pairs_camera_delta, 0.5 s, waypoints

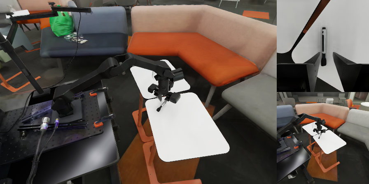R 153 56 861, 12 70 70, 78 36 -50, 30. Camera 700, -4 -71 -70

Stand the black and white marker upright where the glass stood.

position x=-2 y=+25 z=+25 rotation rx=-0.2 ry=-0.4 rz=+1.2 grip=-16
